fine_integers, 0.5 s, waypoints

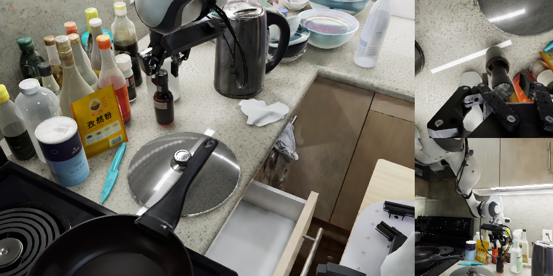R 647 -147 153, 14 -5 -99, 34 94 0, 53. Camera 166 477 669, 37 -64 -68, -86 -50 0
64670,-14686,15253,5204,29446,-414,5263

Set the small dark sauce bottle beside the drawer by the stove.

66411,-15294,13853,5207,29315,-301,5238
